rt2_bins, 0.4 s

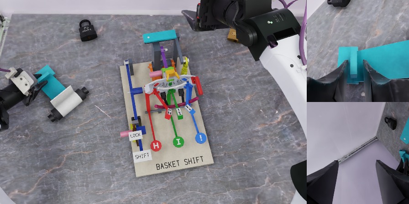R 517 -72 340, 79 33 -51, -55 4 -83, 60. L 467 366 47, 75 -62 -23, -66 -65 -38, 22. Camera 5 6 868, 42 1 -91, 0 -100 -1

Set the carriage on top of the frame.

0 128 128 128 128 129 128 83 128 128 128 128 128 128 192
